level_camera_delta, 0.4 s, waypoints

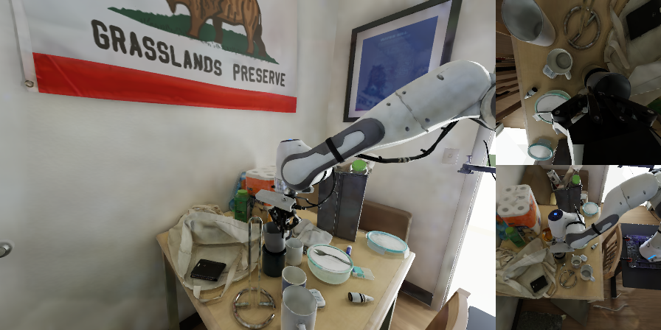R 137 387 617, -1 100 0, -73 -1 69, 6. Camera 563, 0 20 98, 100 -2 0

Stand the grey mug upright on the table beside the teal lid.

R500487500500500499494
